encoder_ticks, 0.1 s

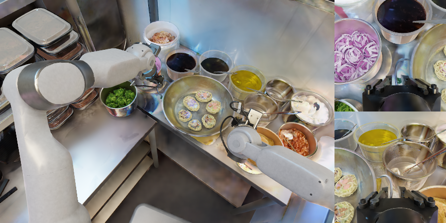R joints -131 -52 88 106 140 2 59, 626 -151 105, 71 -9 -70, -12 -99 0, 21. L joints 112 69 -47 -75 -155 35 -4, 675 264 107, 40 -5 -92, -11 -99 0, 20. Camera 115 7 881, 48 18 -86, 36 -93 0
555,1459,3045,3255,3645,2072,2724,21,3319,2832,1514,1196,289,2451,1998,20

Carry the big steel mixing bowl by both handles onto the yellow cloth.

600,1484,3062,3328,3672,2072,2769,40,3247,2817,1521,1151,283,2475,1988,40
